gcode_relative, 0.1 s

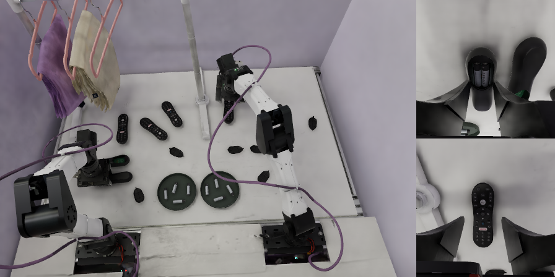R 544 -140 56, 48 -5 -88, -12 -99 -1, 66. L 234 339 20, 5 19 -98, 99 9 7, 41. Camera -166 -26 967, 50 -1 -86, -5 -100 -1

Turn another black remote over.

T1 G91 G1 X0.0 Y0.0 Z0.0 A0.0 B0.0 C0.0 S66.3
T2 G91 G1 X0.5 Y0.2 Z-0.1 A0.0 B0.0 C0.0 S25.8
